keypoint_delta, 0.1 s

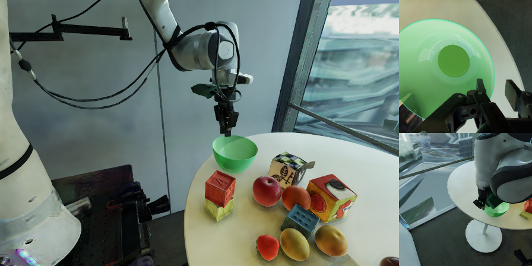R 100 328 603, 6 99 -16, -36 17 92, 30. Camera 429, 1 48 87, 100 -2 0

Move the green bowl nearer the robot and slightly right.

R498515496502499496499500505
